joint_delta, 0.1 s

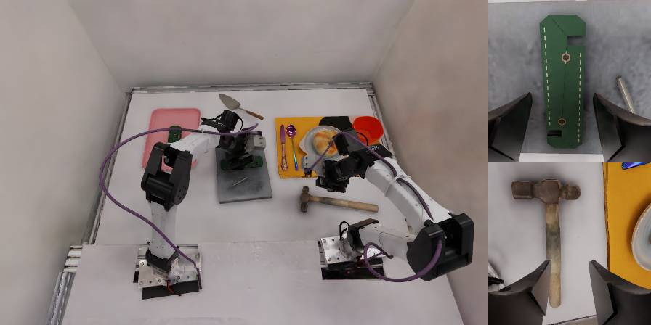R joints 12 63 47 -58 -16 -63, 199 -251 128, 20 30 -93, 96 -24 13, 43. L joints -31 121 87 -37 28 55, 365 29 57, 2 -55 -83, -100 0 -2, 70. Camera -148 63 954, 49 -4 -87, -11 -99 -2

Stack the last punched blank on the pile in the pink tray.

R500500500500500500501 L501523496510495497499
